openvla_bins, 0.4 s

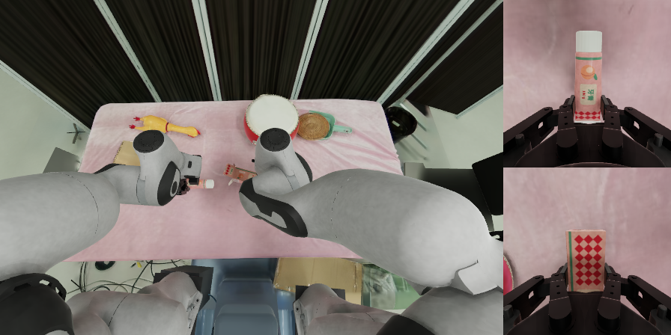R 51 54 795, -1 36 93, -28 89 -35, 44. L -240 57 798, -1 36 93, -4 93 -36, 35. Camera 857, 1 -37 -93

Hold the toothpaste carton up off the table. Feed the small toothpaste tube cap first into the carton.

140 142 119 129 118 100 13 156 130 125 127 130 136 1
